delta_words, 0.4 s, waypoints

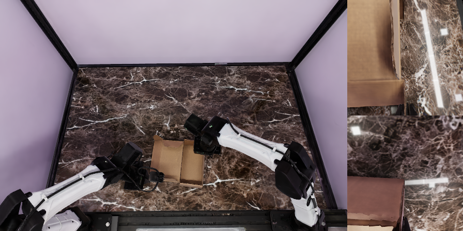R 125 867 234, 0 100 -1, 99 -1 -12, 2. L -107 857 115, 50 86 -8, -12 -3 -99, 2. Camera 908, -1 91 42, 100 1 0

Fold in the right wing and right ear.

R right 0 tipaway 0 close 2 L right 3 up 2 away 1 tipaway 1 tipright 1 close 1
